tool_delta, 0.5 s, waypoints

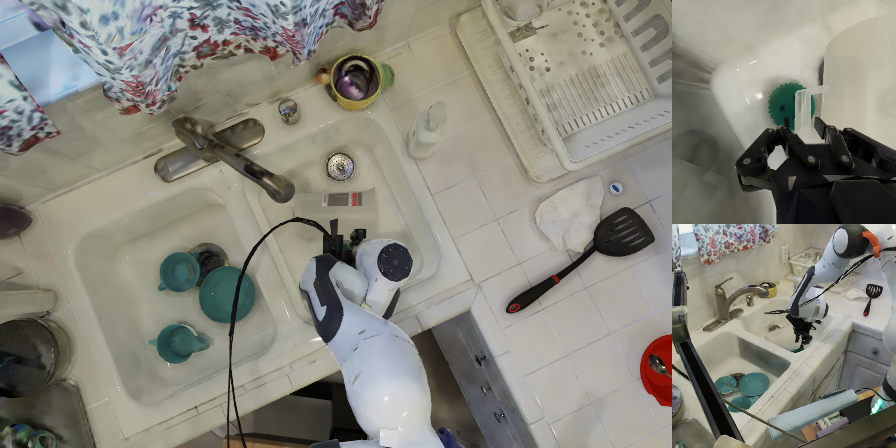R 38 1155 47, -20 98 7, 1 -7 100, 49. Camera 1027, 0 99 11, 100 0 0

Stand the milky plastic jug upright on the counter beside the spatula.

R501502509500500500501
